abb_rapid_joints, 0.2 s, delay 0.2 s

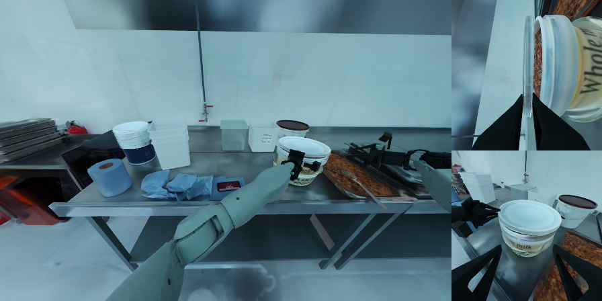R joints -18 -59 -9 82 -37 -27 56, 667 -550 282, 78 57 -27, 60 -80 7, 90. L joints 57 -4 -62 -68 -46 22 12, 745 -341 237, 79 -61 -2, -2 0 -100, 16. Torso joints -310. Base. Camera 149 60 583, 87 -1 -48, 0 -100 1
T_ROB_R: MoveAbsJ [-18.3,-58.6,-8.9,81.8,-37.0,-27.4,55.8], vmax, fine, tool0;
T_ROB_R: g_MoveTo 89.5;
T_ROB_L: MoveAbsJ [56.8,-3.6,-62.3,-68.1,-46.1,21.8,12.0], vmax, fine, tool0;
T_ROB_L: g_MoveTo 15.7;
Set_torso [-310.0];
Set_base [0.0,0.0,0.0];

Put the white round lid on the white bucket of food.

T_ROB_R: g_MoveTo 89.3;
T_ROB_L: MoveAbsJ [57.6,-1.3,-64.0,-71.9,-44.8,23.7,12.9], vmax, fine, tool0;
T_ROB_L: g_MoveTo 30.7;
